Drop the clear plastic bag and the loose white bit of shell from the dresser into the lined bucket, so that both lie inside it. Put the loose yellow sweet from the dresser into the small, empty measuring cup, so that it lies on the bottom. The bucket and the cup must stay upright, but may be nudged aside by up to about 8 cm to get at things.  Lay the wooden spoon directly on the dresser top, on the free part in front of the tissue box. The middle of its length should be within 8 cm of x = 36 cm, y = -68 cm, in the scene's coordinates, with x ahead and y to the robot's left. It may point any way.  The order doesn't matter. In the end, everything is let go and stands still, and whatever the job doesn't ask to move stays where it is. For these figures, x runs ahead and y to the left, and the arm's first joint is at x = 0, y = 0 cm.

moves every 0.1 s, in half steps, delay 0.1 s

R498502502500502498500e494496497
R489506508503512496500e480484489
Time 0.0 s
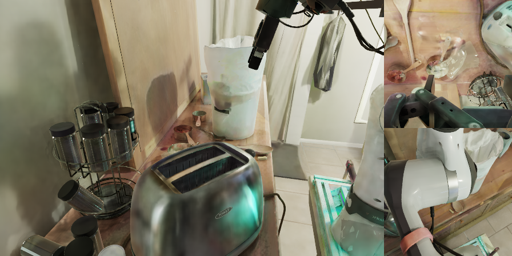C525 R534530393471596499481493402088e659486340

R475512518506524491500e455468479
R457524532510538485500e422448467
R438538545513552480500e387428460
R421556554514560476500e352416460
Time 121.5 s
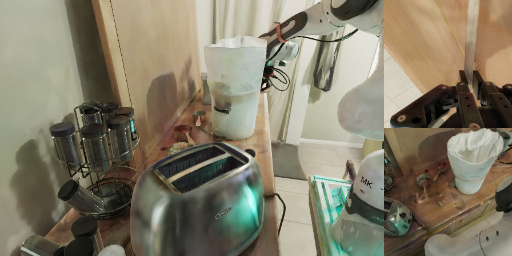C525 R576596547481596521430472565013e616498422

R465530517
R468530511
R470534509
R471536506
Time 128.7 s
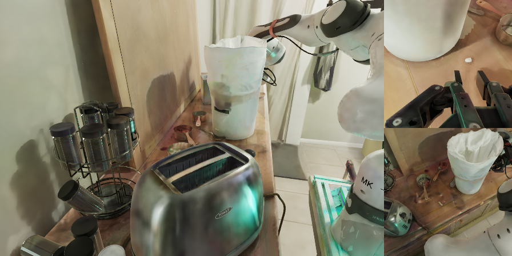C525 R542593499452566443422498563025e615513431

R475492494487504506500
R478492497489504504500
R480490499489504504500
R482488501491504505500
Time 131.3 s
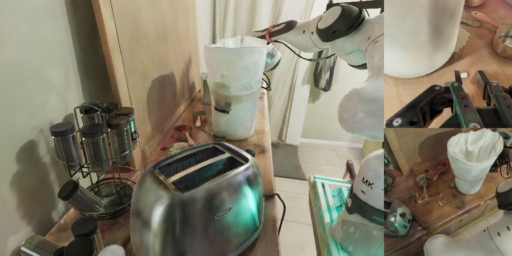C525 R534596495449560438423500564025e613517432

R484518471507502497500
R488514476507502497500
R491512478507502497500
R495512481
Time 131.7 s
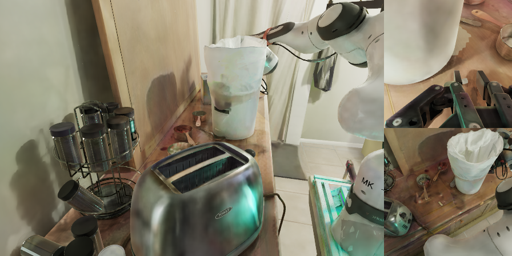C525 R531599492449560439424501564025e613515432

R497514483
R498512486
R502512488
R504512490
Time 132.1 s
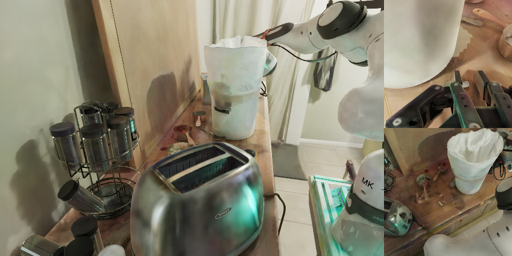C525 R530601490449561439424501565025e613515432

R503508492
R503506492
R503504494
R503502494
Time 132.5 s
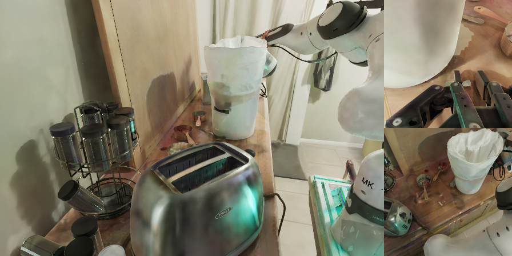C525 R530602490449561439424502565025e613514432

R503502494
R501502494
R503500492
R503500492
R503500492
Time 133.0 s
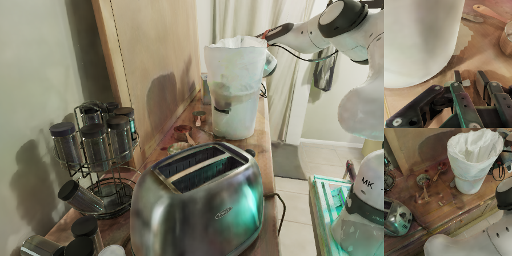C525 R530602490449562440424501565025e613513431

R501500494
hold
hold
hold
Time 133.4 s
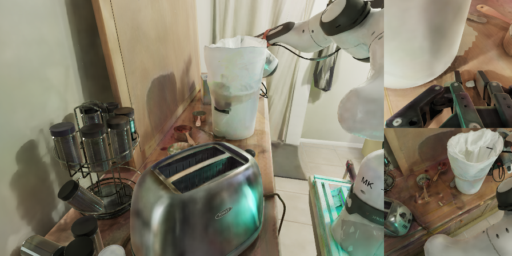C525 R531602489449563441424500565025e614512430

R498500502
R498500502
R498500502
R498500502
R498500502
R497500504
R495500505498500502495
R495500507498500502495
R495504507498500502495
R495506507
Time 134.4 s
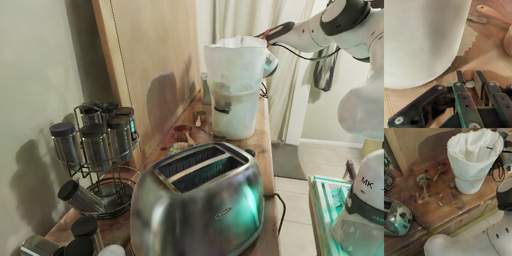C525 R531602489449563441424500565020e614512430

R495506507
R495506507
R495506507
R495506507
R497506508
R497506506
R497506504
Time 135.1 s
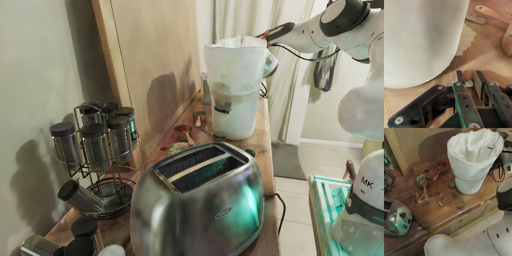C525 R531602489449562440424500565020e614513431

R497506504
R500506502
R500506500
R502506500
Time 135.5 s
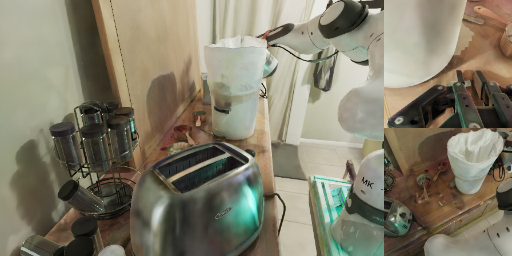C525 R530602490448561440424499565020e613514431

R502506498
R502506498
R502506498
R502506498
R502506498
R502504498
R502504498
R502504498502500498480
R502504498502500498480
R502504500502500498484
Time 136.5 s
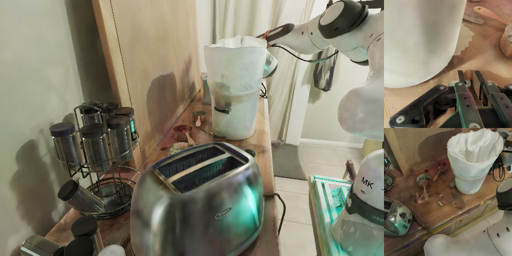C525 R530602490448561440424500565013e613514431

R502502500502500498492
R502502500502500498492
R502502500502500498492
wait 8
R505488505
R511474510
R519448519
R530424529503500496492
R547384536504500490492
